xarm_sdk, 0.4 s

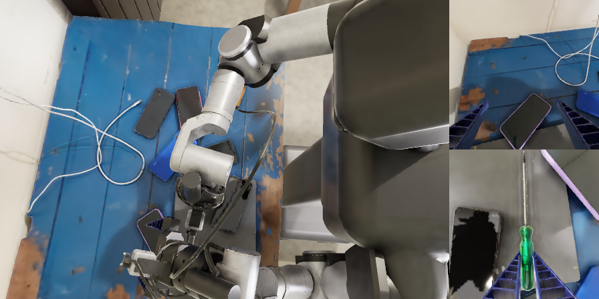R 323 98 55, 4 31 -95, 99 -12 0, 19. L 441 220 199, 81 -12 -58, -14 -99 0, 103. Camera 257 132 917, 1 -22 -97, -100 -8 1
right.set_servo_cartesian([323.2, 97.8, 54.8, 179.9, -18.1, 83.4])
right.set_gripper_position(152)
left.set_servo_cartesian([441.1, 220.3, 198.7, 179.6, -54.6, -7.8])
left.set_gripper_position(850)

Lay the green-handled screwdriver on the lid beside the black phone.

right.set_servo_cartesian([321.1, 95.6, 46.9, 179.8, -18.0, 83.3])
right.set_gripper_position(0)
